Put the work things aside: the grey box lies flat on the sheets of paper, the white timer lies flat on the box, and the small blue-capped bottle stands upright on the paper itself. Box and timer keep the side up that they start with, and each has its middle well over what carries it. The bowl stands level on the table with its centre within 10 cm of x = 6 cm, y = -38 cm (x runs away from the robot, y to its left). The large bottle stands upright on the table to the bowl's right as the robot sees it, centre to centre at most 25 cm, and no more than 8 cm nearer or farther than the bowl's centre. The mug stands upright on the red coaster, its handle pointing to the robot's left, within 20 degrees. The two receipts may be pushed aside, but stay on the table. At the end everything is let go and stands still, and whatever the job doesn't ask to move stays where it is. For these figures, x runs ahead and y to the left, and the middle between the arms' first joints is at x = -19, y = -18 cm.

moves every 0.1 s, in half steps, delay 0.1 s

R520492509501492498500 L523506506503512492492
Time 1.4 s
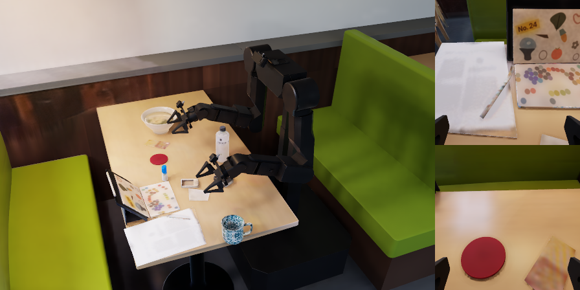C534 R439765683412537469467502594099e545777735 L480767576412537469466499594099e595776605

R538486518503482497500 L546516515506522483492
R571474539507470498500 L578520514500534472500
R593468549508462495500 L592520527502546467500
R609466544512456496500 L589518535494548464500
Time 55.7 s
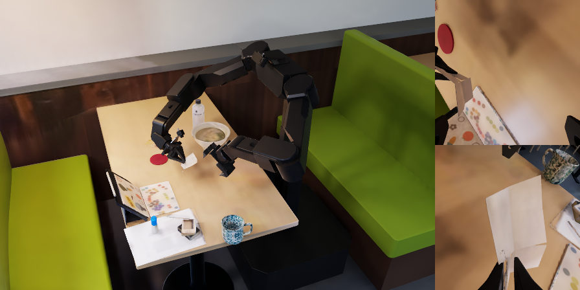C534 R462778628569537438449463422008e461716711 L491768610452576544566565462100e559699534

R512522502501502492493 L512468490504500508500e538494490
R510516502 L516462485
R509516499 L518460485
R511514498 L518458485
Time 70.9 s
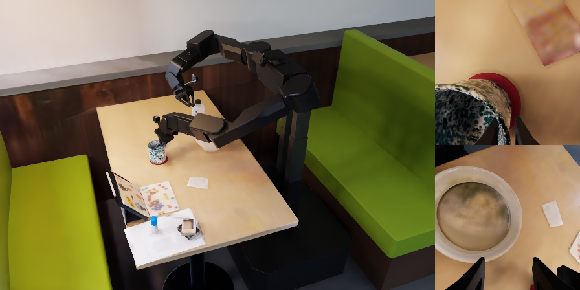C534 R467745701552564444462459417039e485684781 L431786672471594519574510566032e498720609

L499488504501502503506
L496488501
L496490501
L494490498
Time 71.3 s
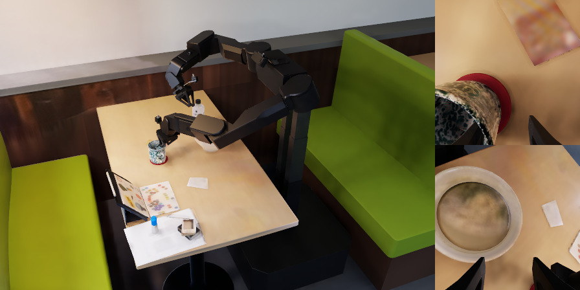C534 R467745701552564444462459417039e485684781 L432786673471593520575509566037e498720609

L497472497
L501454496
L502430494
L505416491
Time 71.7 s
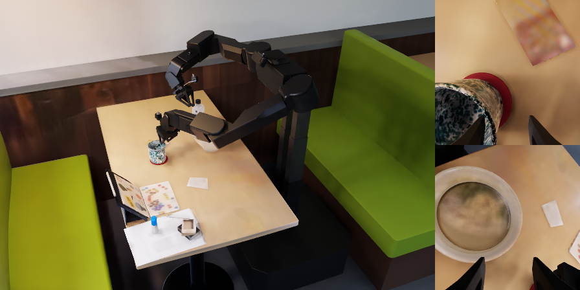C534 R467745701552564444462459417039e485684781 L432778673471594519575510566037e498718606

L505404493
L508400496
L506420500
L504442499
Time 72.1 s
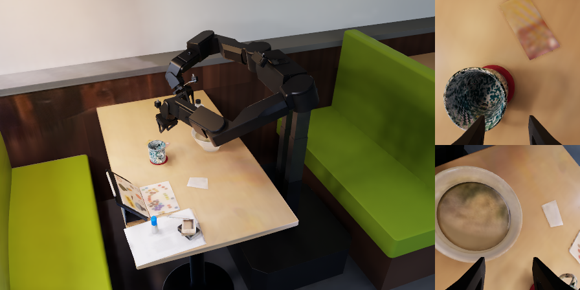C534 R467745701552564444462459417039e485684781 L433759672469593520575511566037e497712601

L505476498
L501494496e498486495
L500504494e499490497
L498504489
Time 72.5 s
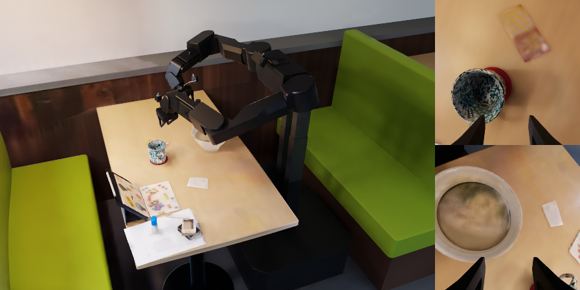C534 R467745701552564444462459417039e485684781 L434755673470593521575510565037e496709600

L501506492
L501508492
L501506496
L501504498
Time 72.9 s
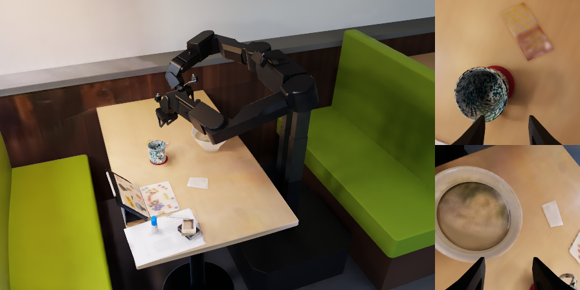C534 R467745701552564444462459417039e485684781 L433756672470593520575510566037e496708600

hold
hold
hold
hold
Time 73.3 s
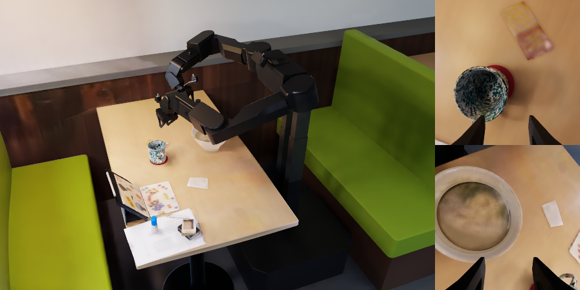C534 R467745701552564444462459417039e485684781 L434756672470593520575510566037e496708600

hold
hold
hold
hold
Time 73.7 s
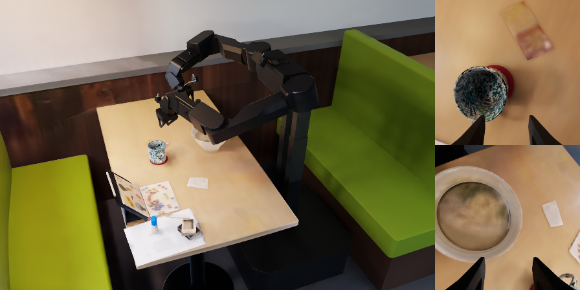C534 R467745701552564444462459417039e485684781 L434756672470593520575510566037e496708600

hold
hold
hold
hold
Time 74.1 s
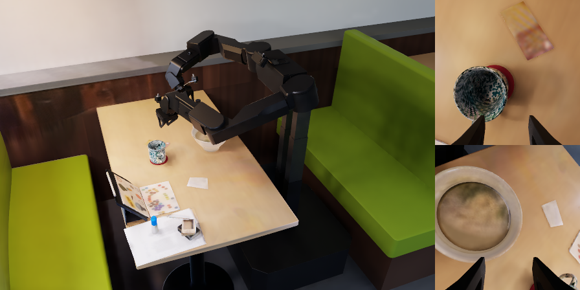C534 R467745701552564444462459417039e485684781 L434756672470593520575510566037e496708600

done
